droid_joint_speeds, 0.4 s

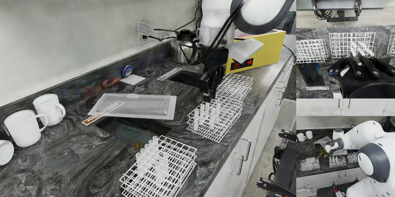R joints 16 -9 7 -150 2 142 15, 396 166 93, 0 -1 -100, -9 100 -1, 27. Camera 105 671 414, 66 -57 -49, -68 -73 -7

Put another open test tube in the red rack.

[0.00, 0.05, 0.00, -0.01, -0.01, 0.06, 0.00, 0.70]
